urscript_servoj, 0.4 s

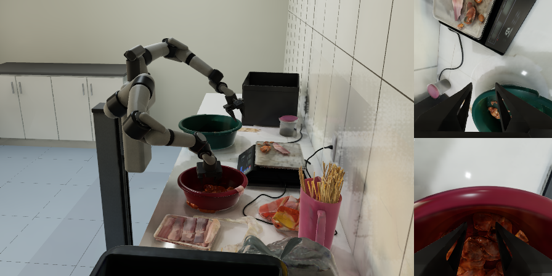R joints -37 69 -62 -126 -3 21 -55, 326 -121 48, -10 37 -93, 96 27 0, 55. L joints -96 64 -102 -98 39 29 -28, 443 318 204, 39 0 -92, -85 -39 -36, 44. Camera 497 -1749 847, -10 93 -34, 99 11 0
servoj([-0.6538, 1.2051, -1.0887, -2.1957, -0.0546, 0.3592, -0.9651]) # right
rq_move(100) # right
servoj([-1.6803, 1.1214, -1.7798, -1.7035, 0.6742, 0.5137, -0.4880]) # left
rq_move(130) # left

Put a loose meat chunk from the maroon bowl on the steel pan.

rq_move(97) # right
servoj([-1.7057, 1.1677, -1.8051, -1.7214, 0.6450, 0.4769, -0.5128]) # left
rq_move(126) # left
